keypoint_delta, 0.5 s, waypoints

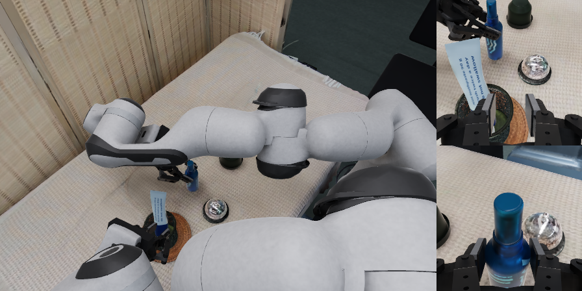R -83 870 497, 79 58 -19, -24 0 -97, 38. L -141 770 274, 31 67 67, 91 0 -42, 28. Camera 986, 0 83 56, 100 -1 0

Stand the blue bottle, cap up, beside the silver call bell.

R500526500491499464509499538 L500500500496500502504500498
